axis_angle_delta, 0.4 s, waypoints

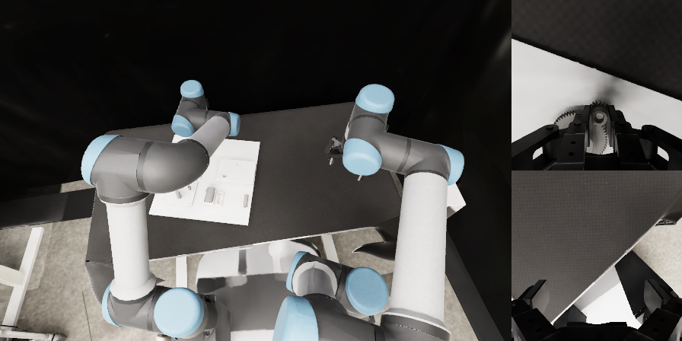R 323 -254 306, -2 0 -100, -68 -73 1, 85. L 686 199 42, 0 0 -100, 13 -99 0, 14. Camera -118 43 1085, 51 -3 -86, -10 -99 -2

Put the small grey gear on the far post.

left position: 0.0 0.0 -0.4; rotation: -0.28 -0.36 -0.89 0.1; gripper: 0.0
